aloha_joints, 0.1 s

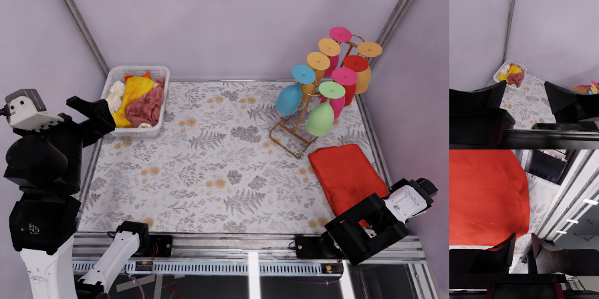R joints -61 68 37 -50 2 14, 84 -448 40, 5 -14 -99, -96 -26 -1, 38. L joints -6 43 89 -46 -18 -20, 192 328 488, 98 22 1, 20 -92 33, 91. Camera -163 9 936, 50 2 -86, 1 -100 -2
[-0.108, 0.747, 1.560, -0.806, -0.319, -0.343, 1.00, -1.069, 1.192, 0.642, -0.872, 0.033, 0.239, 0.42]

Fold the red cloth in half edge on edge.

[-0.108, 0.747, 1.560, -0.806, -0.319, -0.343, 1.00, -1.072, 1.194, 0.612, -0.833, 0.052, 0.235, 0.41]
